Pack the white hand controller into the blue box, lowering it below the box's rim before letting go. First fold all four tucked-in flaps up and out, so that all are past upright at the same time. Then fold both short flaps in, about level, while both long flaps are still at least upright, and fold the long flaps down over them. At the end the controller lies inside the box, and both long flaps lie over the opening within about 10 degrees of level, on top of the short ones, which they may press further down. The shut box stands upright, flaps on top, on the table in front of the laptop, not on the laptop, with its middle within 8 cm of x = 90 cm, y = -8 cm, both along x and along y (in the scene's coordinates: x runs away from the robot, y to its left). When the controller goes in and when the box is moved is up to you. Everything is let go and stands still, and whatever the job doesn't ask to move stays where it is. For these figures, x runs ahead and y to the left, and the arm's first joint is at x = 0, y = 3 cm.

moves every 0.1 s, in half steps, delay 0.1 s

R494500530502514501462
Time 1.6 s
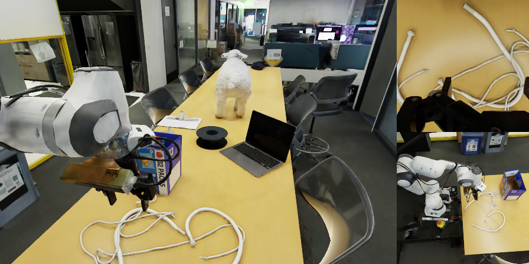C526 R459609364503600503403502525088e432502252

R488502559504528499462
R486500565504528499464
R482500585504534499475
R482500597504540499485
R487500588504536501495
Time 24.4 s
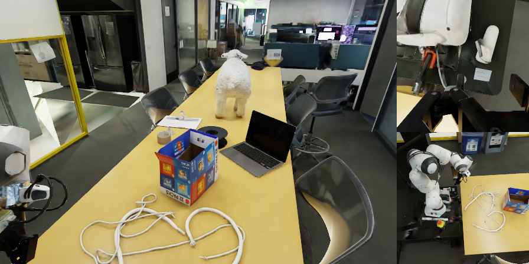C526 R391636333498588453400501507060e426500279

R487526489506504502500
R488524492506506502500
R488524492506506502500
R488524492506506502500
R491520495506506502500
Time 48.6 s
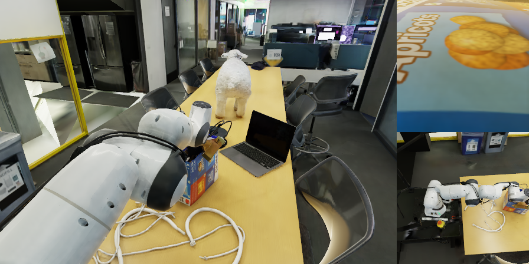C526 R493658475486597519451510414049e471567349

hold
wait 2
R499464497
R499430497
R497400497
R496384494
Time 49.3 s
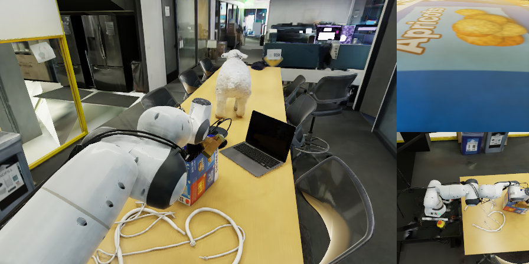C526 R492653476486597519451510413049e471565349

R494382492
R494386492
R492392491
R492394493499506504500
R494406494501512498500
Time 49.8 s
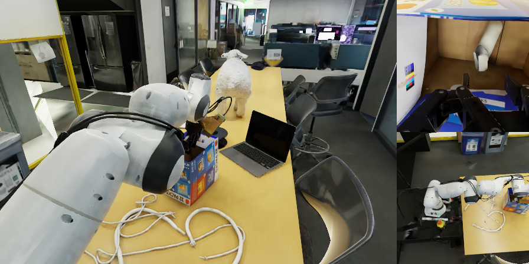C526 R492629475487597519453511412049e469553346

R496418494503520492500
R499440489504530482500
R502458482503536473500
R506468481505542466500
R508472477506544462500
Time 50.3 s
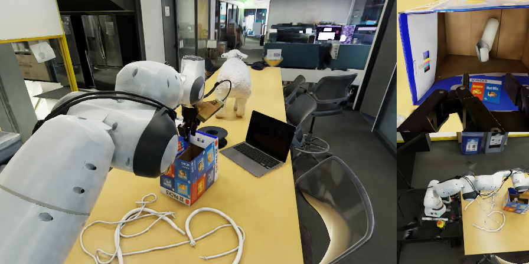C526 R492616473497598521444515418049e467544343

R510472476506544462540
R510470476508546463540
R511478480510550472537
R511486487511552480527
R510496491513554486518
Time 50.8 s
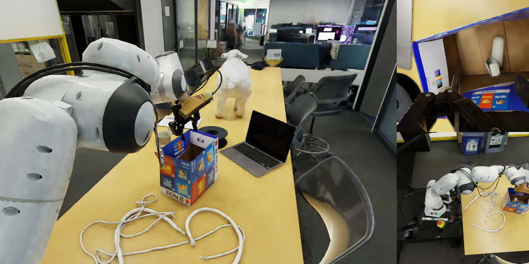C526 R493611469523596519430529435075e458533339

R512500496515556488509
R510502497514556490500
R506500500514556490500
R504498499514556490500
R503498499512556489500
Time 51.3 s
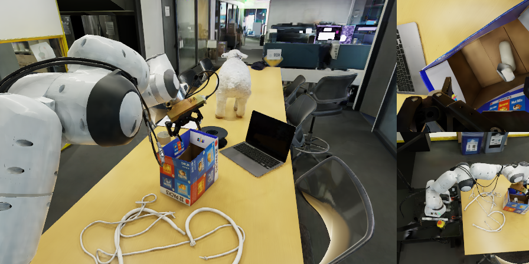C526 R495612466534593514415537463088e453532339

R503500499511554487500
R504502501509552486500
R506504506508548482500
R507506511507544479500
R511512512506540475500
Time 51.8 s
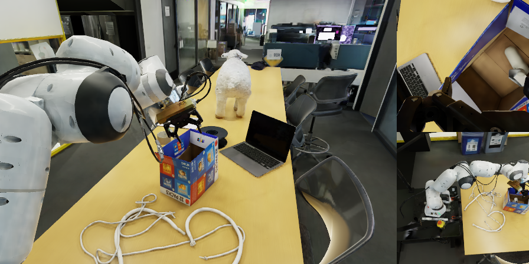C526 R496612462543590505410543491088e449533341

R510516514503536472500
R511520512500530468500
R511522510497524465500
R515526507493514458500
R517528506488508454500
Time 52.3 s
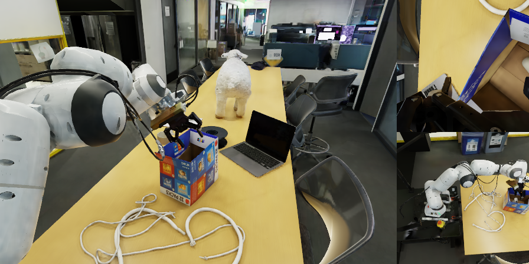C526 R499616457558581492419559506088e444539345

R516528503486504453500
R511526506488502456500
R509520511490500461500
R502510518497500472500
R502506520498498476500
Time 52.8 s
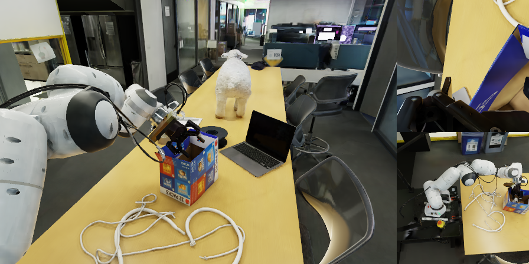C526 R502621453575564483435576498088e438545349

R500502519499498478500
R501504515497498478500
R499508515498498476500
R497510514498498476500
R494510517499498478500
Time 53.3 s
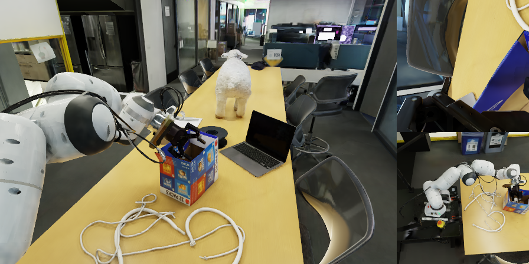C526 R505622451580556481442581494088e436548350

R491506520501500484500
R490502522504500489500
R490498524505500491500
R489498526506498494500
R489498526506498494500
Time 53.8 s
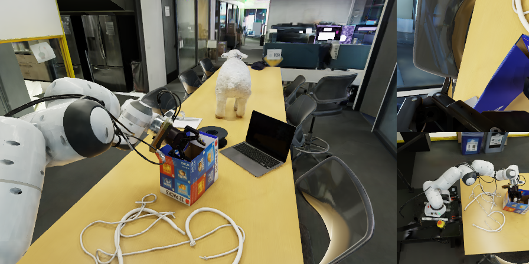C526 R505623450583551479446584492088e435551351

R488498523506498494500
R491500520506498496500
R496498513
R500498506
R504496501
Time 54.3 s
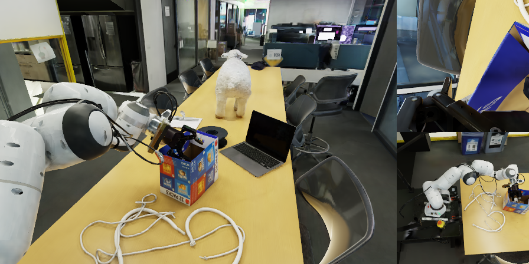C526 R503624454585549481449586494088e434553352

R504496499
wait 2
R499502496
R499502496
R499502496
R499502497
R499502497
R499502497
R497502497
R497502497
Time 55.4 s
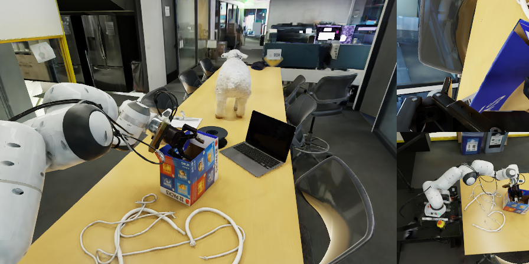C526 R504623454585549482449586494088e434554352

R497502497
R497502497
hold
hold
hold
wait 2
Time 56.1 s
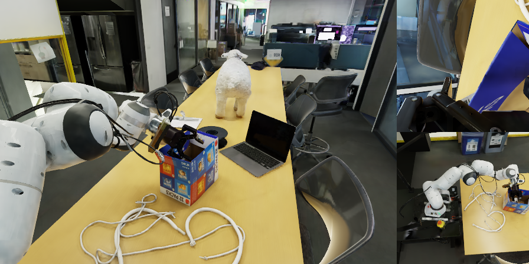C526 R504623454585549481449586494088e434553352

hold
hold
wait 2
R506516502
R510532501
R513546500
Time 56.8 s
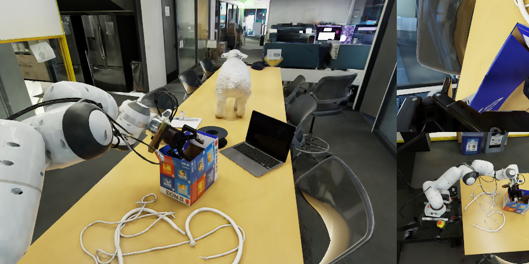C526 R504624453585550481449586494088e434553352

R516556501
R518560502
R520562505
R518550502
R515536501
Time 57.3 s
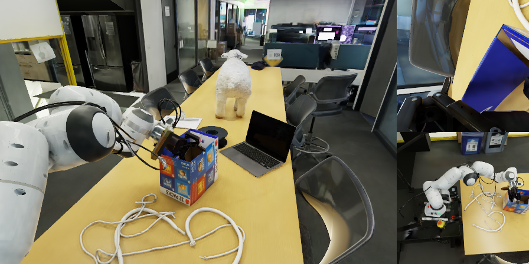C526 R506632451584550481447585492088e435554352

R513524498
R513514498
R513510500
R510504501
R509502503
